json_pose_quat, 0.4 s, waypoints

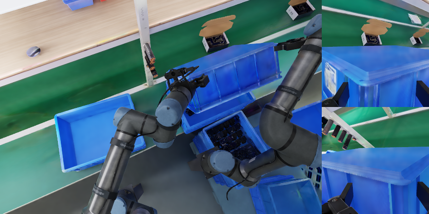R 374 -666 554, 48 64 -60, 33 -76 -56, 88. L 375 -253 555, 49 -63 -60, -32 -77 56, 88. Camera 91 20 1270, 29 -12 -95, -39 -92 0
{"right": {"position": [0.374, -0.666, 0.554], "rotation": [0.337, -0.892, -0.072, -0.294], "gripper": 0.088}, "left": {"position": [0.375, -0.253, 0.555], "rotation": [0.334, 0.892, -0.066, 0.299], "gripper": 0.088}}

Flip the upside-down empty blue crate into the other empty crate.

{"right": {"position": [0.384, -0.663, 0.568], "rotation": [0.338, -0.896, -0.071, -0.280]}, "left": {"position": [0.381, -0.254, 0.569], "rotation": [0.336, 0.895, -0.065, 0.286]}}
